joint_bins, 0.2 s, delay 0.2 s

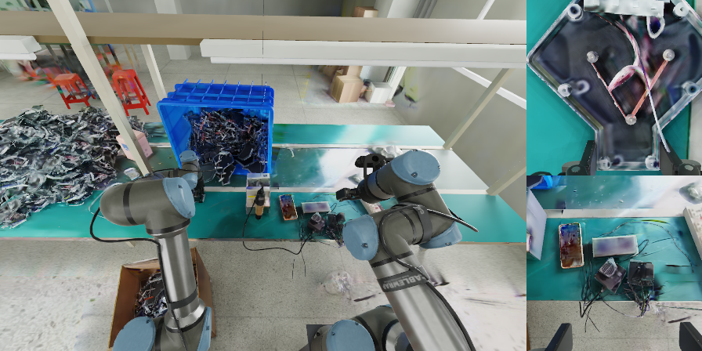R joints -73 -54 -112 -79 84 15, 371 -359 407, 45 0 -89, 2 -100 1, 88. L joints -79 -126 -89 -56 89 -78, 680 303 10, 0 0 -100, 100 0 0, 55. Camera -78 -48 967, 70 0 -71, 1 -100 1

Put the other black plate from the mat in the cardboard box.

128 128 128 128 128 128 255 129 143 126 115 128 129 41
